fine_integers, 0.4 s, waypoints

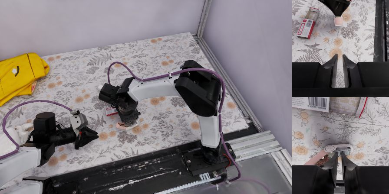R 225 -34 35, 30 -1 -95, 20 -98 7, 10. L 185 115 65, 19 -91 -36, -98 -21 1, 12. Camera -194 5 795, 56 -15 -81, -25 -97 0
22525,-3449,3477,30463,3224,4653,972,18527,11512,6541,16567,-13277,11247,1155

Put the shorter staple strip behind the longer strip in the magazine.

22895,-3012,4008,30395,3657,5472,232,18478,11498,6541,16627,-13250,11243,1102
